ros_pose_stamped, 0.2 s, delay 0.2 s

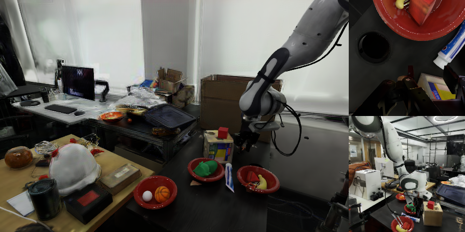R 573 -152 122, 2 5 -100, 43 90 5, 47. Camera 247 611 586, 69 -63 -35, -67 -74 0
pose: {position: {x: 0.5730, y: -0.1520, z: 0.1221}, orientation: {x: 0.219, y: 0.975, z: 0.027, w: 0.005}}
gripper: {position: 0.0472}

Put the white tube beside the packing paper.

pose: {position: {x: 0.5934, y: -0.0982, z: 0.1217}, orientation: {x: 0.464, y: 0.885, z: 0.040, w: 0.023}}
